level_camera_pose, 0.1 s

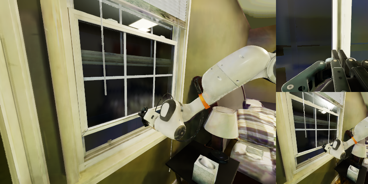R 17 305 728, -49 12 86, 7 99 -10, 4. Camera 711, 0 20 98, 100 -1 0
R504576432451512586507599490004

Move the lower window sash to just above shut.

R503567434452507587504600494000
